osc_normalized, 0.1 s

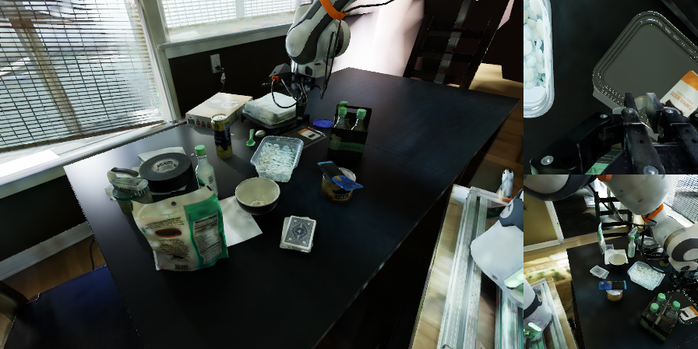R 610 -245 94, 2 2 -100, 42 -91 -1, 17. Camera 192 502 480, 51 -63 -59, -79 -61 -4

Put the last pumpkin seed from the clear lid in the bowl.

[-0.011, 0.046, 0.002, 0.000, 0.005, 0.021, 1.00]
